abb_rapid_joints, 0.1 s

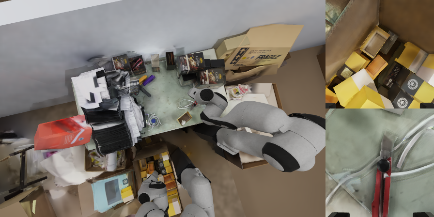R joints -59 -2 52 -162 -18 158 -47, 353 -265 119, -5 -14 -99, 98 18 -8, 57. L joints 48 31 0 -161 -2 192 92, 213 449 -22, -1 0 -100, 5 -100 0, 74. Camera 448 41 1137, 6 -7 -100, -74 -68 1
T_ROB_R: MoveAbsJ [-59.3,-2.3,51.7,-162.1,-17.6,157.7,-47.0], vmax, fine, tool0;
T_ROB_R: g_MoveTo 56.9;
T_ROB_L: MoveAbsJ [48.0,30.5,-0.3,-161.4,-2.0,191.7,91.6], vmax, fine, tool0;
T_ROB_L: g_MoveTo 73.9;

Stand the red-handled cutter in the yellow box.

T_ROB_R: MoveAbsJ [-63.0,-1.9,51.7,-164.4,-27.6,162.9,-35.8], vmax, fine, tool0;
T_ROB_R: g_MoveTo 58.2;
T_ROB_L: g_MoveTo 73.7;
